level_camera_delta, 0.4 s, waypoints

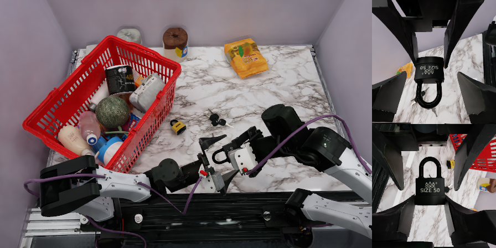R 148 713 311, -72 69 11, -38 -52 77, 57. L 125 723 300, 93 -17 32, 36 53 -77, 104. Camera 938, 0 87 49, 100 0 0

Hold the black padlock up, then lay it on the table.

R500500500500500500459 L500495502499501497500
